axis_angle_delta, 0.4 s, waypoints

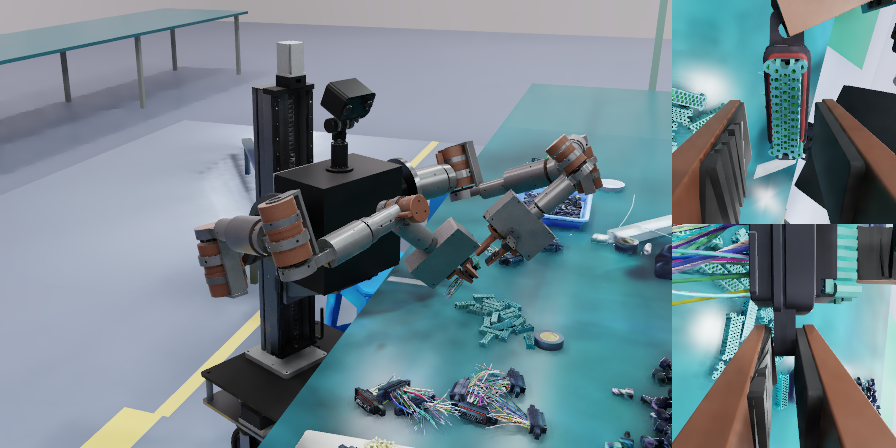R 488 -4 134, 23 73 -64, 50 47 73, 8. L 482 64 160, -51 -49 -71, -51 -49 71, 26. Base. Camera 1446 -1395 861, -66 67 -34, 71 70 0

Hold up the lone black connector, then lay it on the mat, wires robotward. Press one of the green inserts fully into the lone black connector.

right position: 0.2 0.0 0.4; rotation: 0.28 -0.82 -0.50 0.6; gripper: 0.0
left position: 0.4 0.1 0.7; rotation: -0.87 -0.45 0.20 0.8; gripper: 2.6
base: 0.0 0.0 0.0
